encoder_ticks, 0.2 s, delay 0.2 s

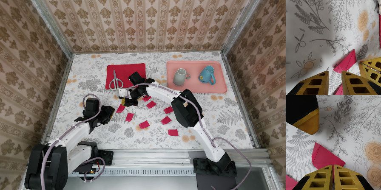R joints 45 144 116 -34 -41 -49, 306 190 30, -25 70 -67, 95 31 -3, 0. L joints -5 61 16 -7 17 -67, 246 247 31, 57 -31 -76, 66 -39 65, 14. Camera -93 20 851, 49 6 -87, 8 -100 -2
2565,3691,3369,1664,1579,1486,0,1992,2737,2225,1965,2237,1285,14

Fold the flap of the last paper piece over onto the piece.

2568,3694,3373,1674,1588,1495,0,1995,2751,2209,1992,2263,1294,15
